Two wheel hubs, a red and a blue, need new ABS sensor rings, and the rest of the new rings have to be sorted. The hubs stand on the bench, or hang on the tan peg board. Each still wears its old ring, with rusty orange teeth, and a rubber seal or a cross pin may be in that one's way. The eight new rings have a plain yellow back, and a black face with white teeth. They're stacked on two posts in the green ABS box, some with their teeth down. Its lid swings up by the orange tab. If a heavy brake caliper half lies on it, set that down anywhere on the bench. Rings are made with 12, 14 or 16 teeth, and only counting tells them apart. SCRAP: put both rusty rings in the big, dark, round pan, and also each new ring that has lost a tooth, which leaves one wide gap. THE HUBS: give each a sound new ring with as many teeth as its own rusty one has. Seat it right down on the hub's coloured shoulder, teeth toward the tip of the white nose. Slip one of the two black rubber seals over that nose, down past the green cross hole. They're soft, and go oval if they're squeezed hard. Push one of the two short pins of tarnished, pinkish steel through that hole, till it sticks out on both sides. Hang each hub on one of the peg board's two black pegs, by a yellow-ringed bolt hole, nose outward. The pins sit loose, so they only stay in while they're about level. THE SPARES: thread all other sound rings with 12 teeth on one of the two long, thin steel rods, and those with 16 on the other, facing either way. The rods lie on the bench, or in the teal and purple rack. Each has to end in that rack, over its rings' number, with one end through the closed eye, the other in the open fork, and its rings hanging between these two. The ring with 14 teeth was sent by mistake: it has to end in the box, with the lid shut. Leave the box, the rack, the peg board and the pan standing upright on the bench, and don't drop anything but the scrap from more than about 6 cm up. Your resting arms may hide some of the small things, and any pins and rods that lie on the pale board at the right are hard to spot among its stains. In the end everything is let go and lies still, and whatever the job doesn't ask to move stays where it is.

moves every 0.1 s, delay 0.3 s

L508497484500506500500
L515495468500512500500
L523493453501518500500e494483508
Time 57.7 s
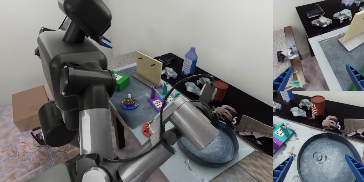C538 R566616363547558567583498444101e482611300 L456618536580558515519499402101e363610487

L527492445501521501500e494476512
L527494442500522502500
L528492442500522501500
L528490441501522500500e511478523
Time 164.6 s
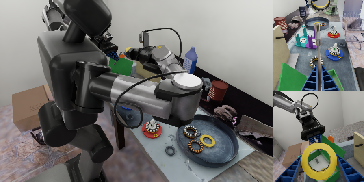C538 R489596462447523582584526547064e533573337 L473619481565527429426500433005e382557509

R497500504
hold
hold
hold
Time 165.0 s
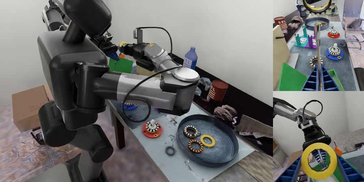C538 R482594472445517582582529550064e536577350 L473619481565528429426500433005e382557509

R498506502
R496512504
R491521508
R489527512
R484535516
R482541519
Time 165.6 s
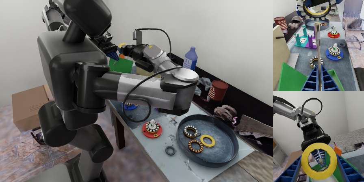C538 R481597473445517582582528550064e536579352 L473619481565528429426500433005e382557509

R486534513
R492525506
R497515503
R498510501
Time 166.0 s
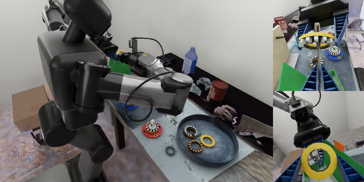C538 R475611480445517582582528550064e535588359 L473619481565528429426500433005e382557509

R500504501499501500514
R500502501499501500513
R499500500500500500509
hold
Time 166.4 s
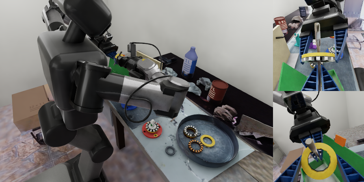C538 R474616481445517582582528549065e533592361 L473619481565528429426500433005e382557509

hold
hold
hold
hold
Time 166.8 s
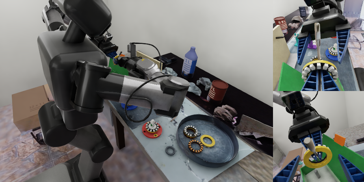C538 R474617481446517582583529549075e533592362 L473619481565528429426500433005e382557509

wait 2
R507486493 L495492518501491503496
R514473486500499499500 L490484535502481506496
R518485505501494489486 L483479552503473510496
R516504525501488480486 L479477560503469511496
R515516541500485475474 L478487564504467511496
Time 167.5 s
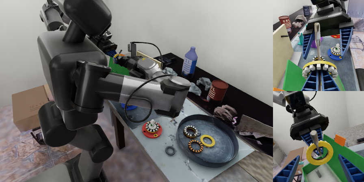C538 R475614479445517582582529549075e534590362 L472616486570530435432499426005e380552506

R513522548500484473481 L478498563504467511496
R509519539500488479482 L477512563503467512496e500478479
R506513528500492486491 L477521563503467511496e503485488
R503507514500496493495 L482521547502475509496
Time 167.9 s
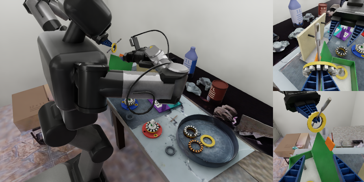C538 R481617489438535571577505564050e533584373 L465610511586544474473495404005e372537492

R500501505 L488515532501483506496
L495507515501492503496
L499502503
hold
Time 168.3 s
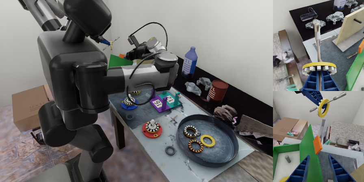C538 R484621498438545564569492572036e528582387 L457617534582557511515498401005e372531487

hold
hold
R492503506
R483505512501499499500
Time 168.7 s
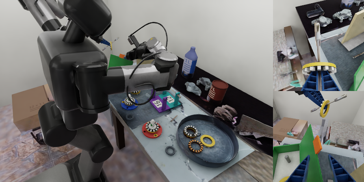C538 R484621498438545564569492572036e528582388 L456618536580558515519499402005e372531487

R481507514
R486508513
R490503503501499498500
R492497494503498497500
R491492486505497496491
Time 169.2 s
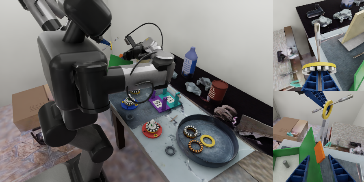C538 R478624503438545564569491572036e526582391 L456618536580558515519499402005e372531487

R490492482506496494491
R483495474507494492495
R479497468509493490500
R477503464510492490500
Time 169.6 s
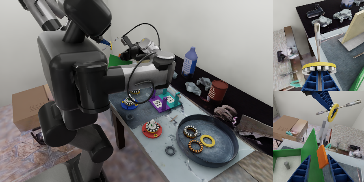C538 R474622500438545565565484574030e527581390 L456618536580558515519499402005e372531487

R477508464510492490500
R478517466509492490500
R480523468509492489500
R484530474508493491510
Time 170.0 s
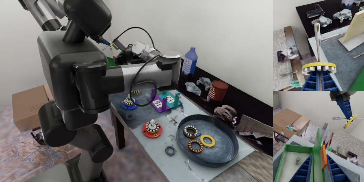C538 R465622488438545565554464576028e531577382 L456618536580558515519499402005e372531487

R486534478507494492510
R490537484505496495511
R492537487503496496507
R497530494501499498506
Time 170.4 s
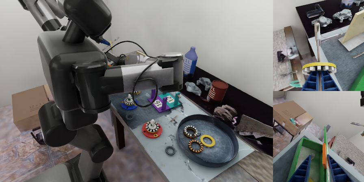C538 R458632476438545564539447575034e533577377 L456618536580558515519499402005e372531487

R499523498501500499500
R499516500e498523495
R499512500e498522493
R500505501501500501500
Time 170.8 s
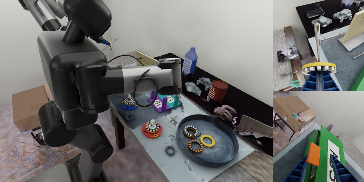C538 R456645472438546564533441574044e532582378 L456618536580558515519499402005e372531487

R500503501
Re500497503
Re501492505
hold
